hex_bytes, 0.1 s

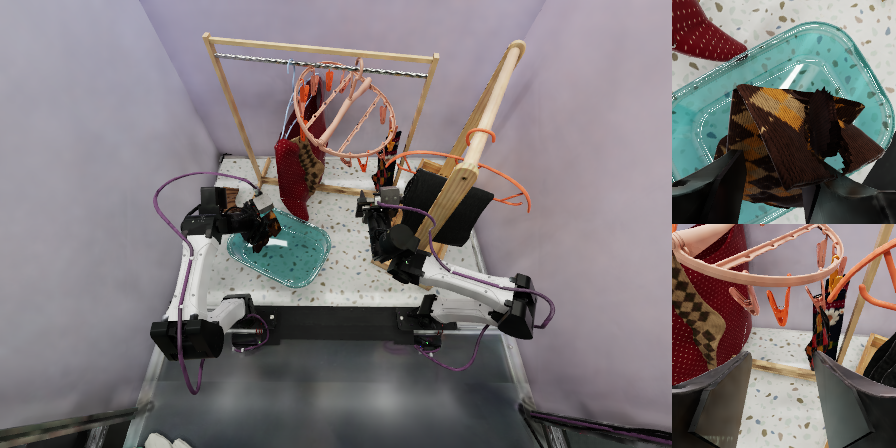R 105 595 438, -8 -15 99, 100 -2 7, 51. L -216 743 406, 65 62 44, 56 1 -83, 42. Camera 973, 1 87 49, 100 -1 0

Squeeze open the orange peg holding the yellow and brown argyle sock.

8008008008008008006997C17F98667F87B180DFFF
